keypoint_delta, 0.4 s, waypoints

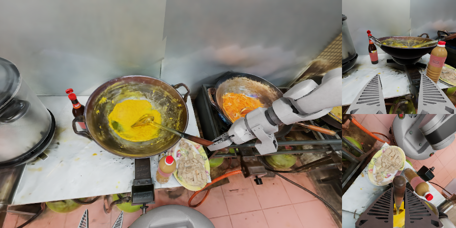R 252 574 271, -39 92 3, -62 -24 -74, 27. L -126 666 38, 3 35 94, 100 -1 -3, 104. Camera 885, 12 81 57, 99 -14 0

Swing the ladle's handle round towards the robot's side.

R437466458503500483532514529 L500500500505500500496500500
